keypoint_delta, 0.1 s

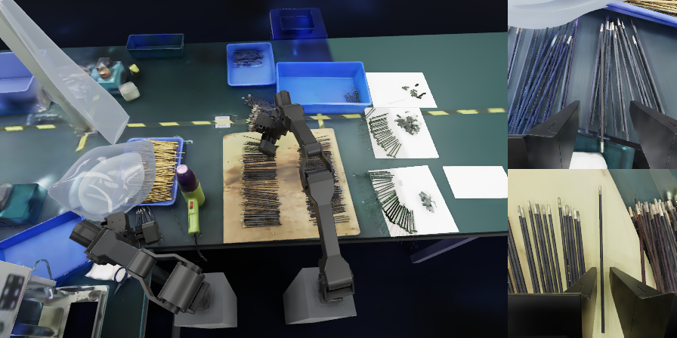R 33 884 660, -46 86 22, 29 -9 95, 11. L -384 856 262, -15 87 47, 95 0 30, 41. Camera 910, 0 86 51, 100 1 0

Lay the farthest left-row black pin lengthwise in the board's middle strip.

R500500500503499511497501490 L500500500496500499504500501
